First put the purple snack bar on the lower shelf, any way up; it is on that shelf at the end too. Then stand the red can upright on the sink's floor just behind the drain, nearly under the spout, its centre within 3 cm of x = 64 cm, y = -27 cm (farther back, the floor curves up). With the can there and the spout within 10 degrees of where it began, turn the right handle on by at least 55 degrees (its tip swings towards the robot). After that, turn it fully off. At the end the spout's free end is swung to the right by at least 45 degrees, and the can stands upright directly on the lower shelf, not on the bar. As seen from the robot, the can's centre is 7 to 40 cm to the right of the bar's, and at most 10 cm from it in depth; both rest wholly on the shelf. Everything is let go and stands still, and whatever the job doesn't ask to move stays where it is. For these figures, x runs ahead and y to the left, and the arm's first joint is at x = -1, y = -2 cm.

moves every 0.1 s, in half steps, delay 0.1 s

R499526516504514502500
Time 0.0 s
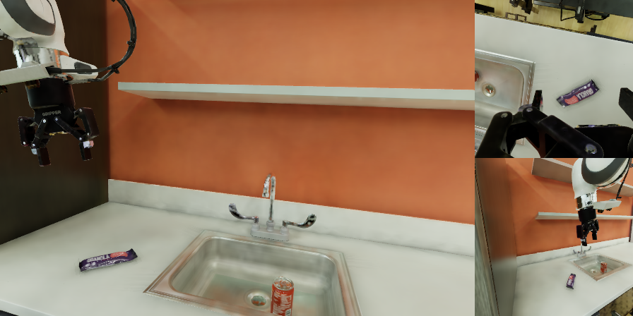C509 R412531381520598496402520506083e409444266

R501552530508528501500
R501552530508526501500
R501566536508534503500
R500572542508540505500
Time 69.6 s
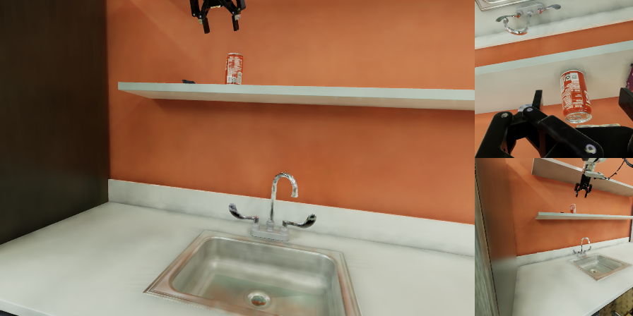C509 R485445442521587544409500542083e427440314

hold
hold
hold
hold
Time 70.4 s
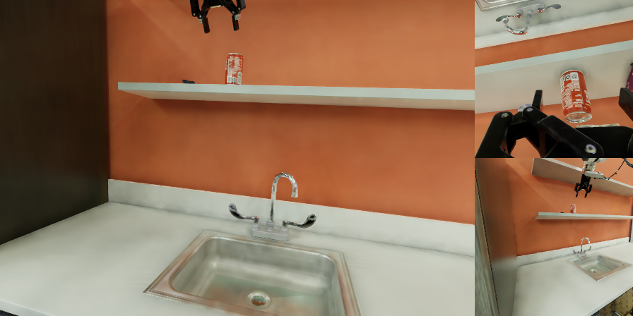C509 R485444442521587544409500542083e427440314

done
